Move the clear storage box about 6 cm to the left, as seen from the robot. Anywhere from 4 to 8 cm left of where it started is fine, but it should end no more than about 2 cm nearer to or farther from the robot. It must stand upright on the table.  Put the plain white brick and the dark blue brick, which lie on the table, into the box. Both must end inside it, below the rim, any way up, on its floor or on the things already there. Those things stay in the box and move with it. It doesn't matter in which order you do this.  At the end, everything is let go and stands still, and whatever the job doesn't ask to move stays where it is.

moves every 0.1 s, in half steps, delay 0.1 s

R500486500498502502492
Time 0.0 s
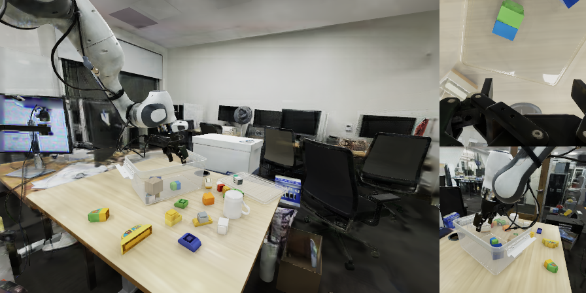C513 R454575454519596521418504557089e389449360

R500472500497504505492
R501432494494510511472
R501396486491516520478
R512380455490522524472
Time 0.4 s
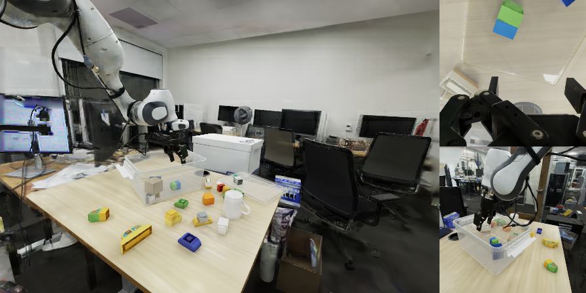C513 R454571454516597518420502559066e389447358

R521380427491524526483
R531414391489524528492
R536448367489522530500
R533476372489518528500
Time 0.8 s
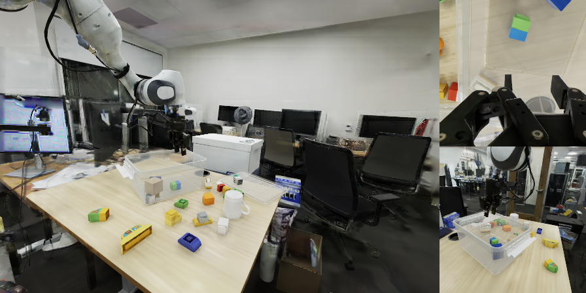C513 R460556441506599511429496570048e389442351

R527492383492516524500
R513496414493510518500
R501496439497506515500
R491492463498502511500
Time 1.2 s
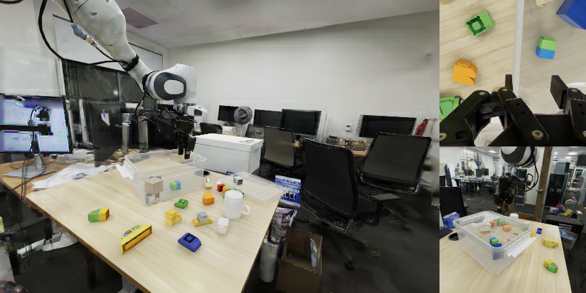C513 R466556427497600507435493576048e391441346

R488490478499500506500
R487488486
R488488488
R488488488
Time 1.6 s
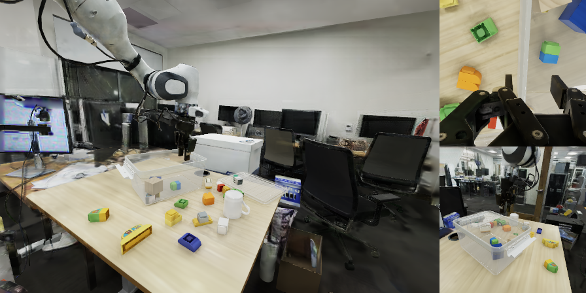C513 R466556426495600506436492576048e391440345

R488488488
R490488490
R495492493
R497496494
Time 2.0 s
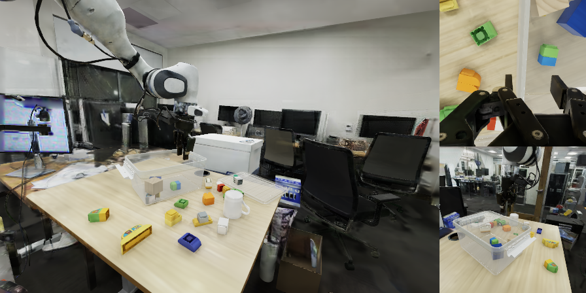C513 R464555425494600506436491576048e391440345

hold
hold
R502502502
R503502504
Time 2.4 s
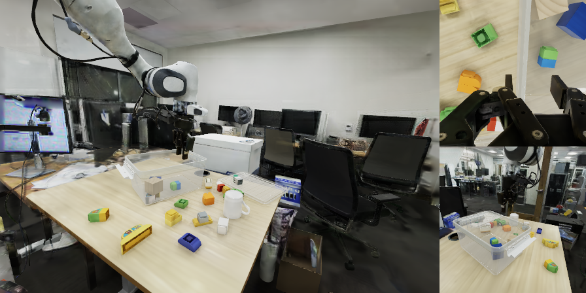C513 R464555424494600506435491576048e391439344

R503502504
R503502504
R503502504
R503502504
R503502504
R503502504
R503502504
R505502503
R505502503
R505502503
R503502504
R503502504
R503512504
R503522504
R503544504502500500491
R505562503502500500491
R503570504502498500491
R500574500
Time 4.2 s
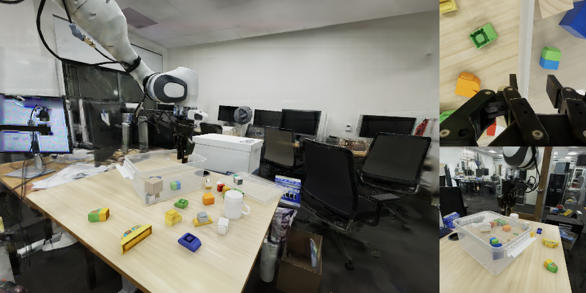C513 R465562424494600506436491576038e392442347

R498558500
R498544500
R496524501502500498464
R496510501502500498464
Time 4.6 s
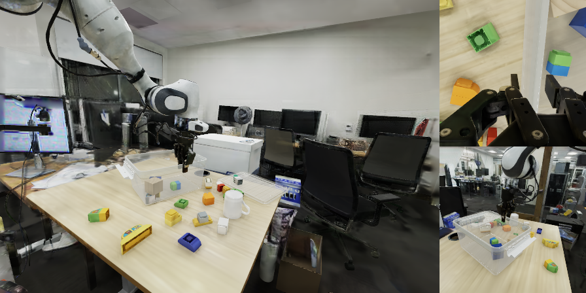C513 R465570424494600506435491576032e395444349

R494502501502500498468
R494500499502500500479
R485500507502500500489
R476498513502500500490
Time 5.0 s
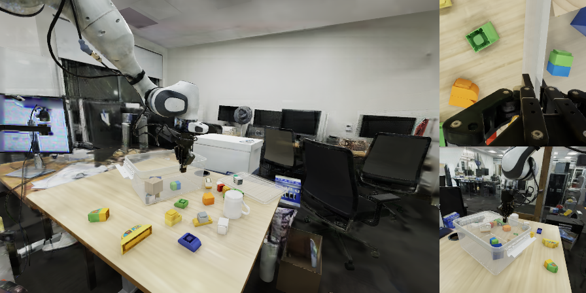C513 R465570425494600506435491576010e395445350

R462498525502500500490
R448498536502500500490
R439498544
R435498547
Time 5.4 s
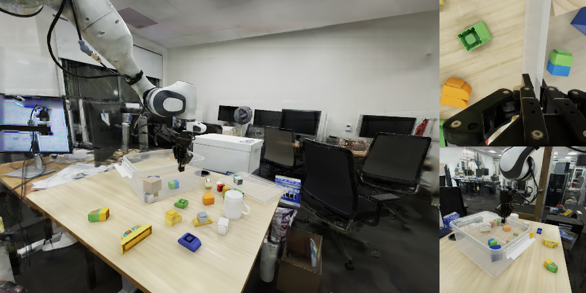C513 R461570429494600506433491574010e394445351

R444498537
R454498527500506500490
R470498514500506500490
R481498506500506500490
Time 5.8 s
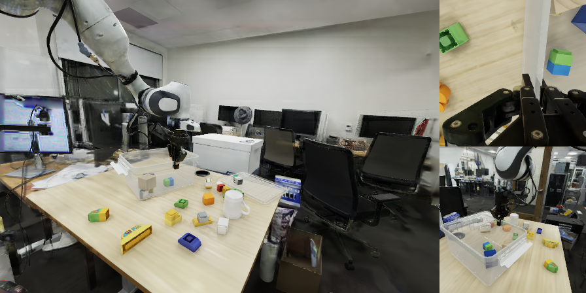C513 R455570434494600506433491574010e392445353

R488498500500506500490
R489498498500506500490
R489498498500506500491
R489498498500506500490
R489498498
